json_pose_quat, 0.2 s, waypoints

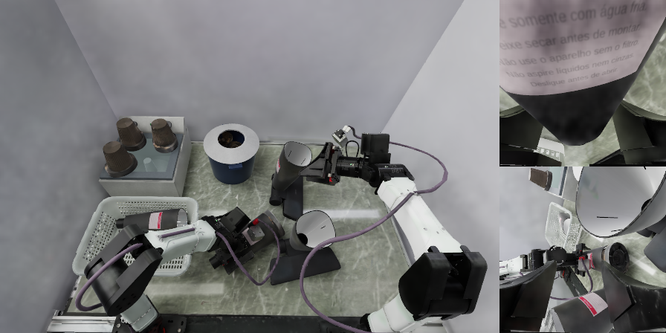R 396 -128 280, 38 84 -38, 33 -51 -80, 64. L 220 106 16, 14 -22 -97, -83 -56 1, 87. Camera -60 33 867, 63 2 -78, 6 -100 2
{"right": {"position": [0.396, -0.128, 0.280], "rotation": [0.495, -0.829, -0.045, -0.257], "gripper": 0.064}, "left": {"position": [0.220, 0.106, 0.016], "rotation": [0.064, 0.876, -0.464, 0.115], "gripper": 0.087}}

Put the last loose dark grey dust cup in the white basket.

{"right": {"rotation": [0.495, -0.829, -0.045, -0.256]}, "left": {"position": [0.228, 0.092, 0.025], "rotation": [0.064, 0.875, -0.467, 0.112]}}
